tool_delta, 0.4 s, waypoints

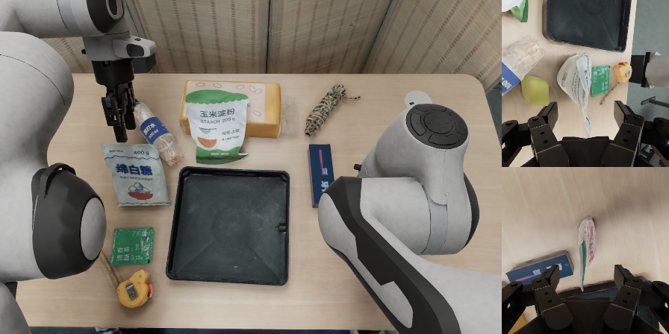R 211 694 210, 0 100 1, -28 0 -96, 66. L -276 697 385, 3 77 -64, 4 -64 -77, 66. Camera 884, 0 92 39, 100 0 0

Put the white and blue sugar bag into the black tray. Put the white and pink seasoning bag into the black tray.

R500497505499501500500 L501497502498501499501
